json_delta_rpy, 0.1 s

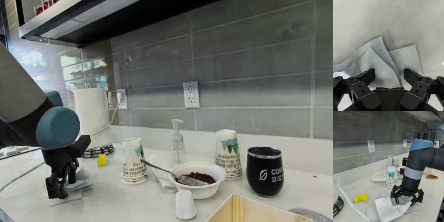R 285 299 14, 13 16 -98, -63 -75 -21, 59. Camera 139 -313 288, 68 72 -10, 72 -69 -7

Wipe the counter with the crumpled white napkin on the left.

{"arm": {"position": {"x": -0.1, "y": -5.9, "z": 0.0}}}
